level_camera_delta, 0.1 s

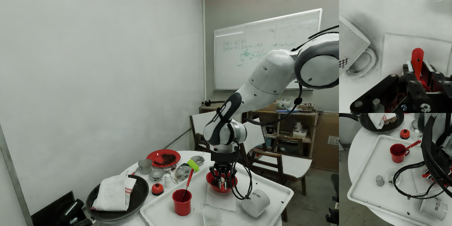R 226 554 688, -6 96 -26, -97 1 24, 16. Camera 647, -2 24 97, 100 6 0

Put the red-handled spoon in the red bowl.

R500499500500500500484
